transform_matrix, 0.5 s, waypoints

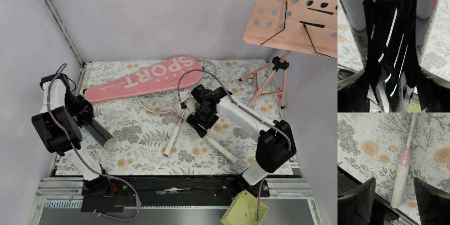R 227 -134 115, 5 19 -98, 79 -61 -8, 57. L 282 416 114, -2 -3 -100, 74 -67 0, 66. Camera -175 -1 955, 51 3 -86, 1 -100 -3
right matrix: 0.616 0.786 0.053 0.227 0.766 -0.614 0.191 -0.134 0.183 -0.077 -0.980 0.115; gripper: 0.057
left matrix: 0.672 0.740 -0.019 0.282 0.740 -0.672 -0.027 0.416 -0.032 0.004 -0.999 0.114; gripper: 0.066

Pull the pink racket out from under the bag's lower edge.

right matrix: 0.705 0.709 -0.003 0.204 0.709 -0.705 0.002 -0.182 0.000 -0.003 -1.000 0.093; gripper: 0.052
left matrix: 0.866 0.493 -0.088 0.256 0.501 -0.849 0.170 0.461 0.009 -0.191 -0.982 0.104; gripper: 0.025
